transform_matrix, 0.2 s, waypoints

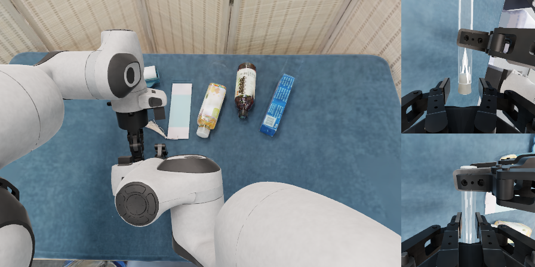R 437 100 131, 46 2 -89, 89 5 46, 19. L 442 166 136, -66 -7 -75, -72 -23 65, 42. Camera 222 -7 858, 39 2 -92, 4 -100 0
right matrix: -0.052 0.888 0.456 0.437 0.999 0.049 0.020 0.100 -0.005 0.456 -0.890 0.131; gripper: 0.019
left matrix: 0.217 -0.721 -0.658 0.442 -0.971 -0.229 -0.069 0.166 -0.101 0.654 -0.750 0.136; gripper: 0.042

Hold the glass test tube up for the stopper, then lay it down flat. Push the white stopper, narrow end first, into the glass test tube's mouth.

right matrix: -0.054 0.889 0.454 0.437 0.999 0.050 0.020 0.101 -0.005 0.455 -0.891 0.130; gripper: 0.000
left matrix: 0.202 -0.727 -0.656 0.451 -0.974 -0.219 -0.057 0.188 -0.102 0.651 -0.752 0.154
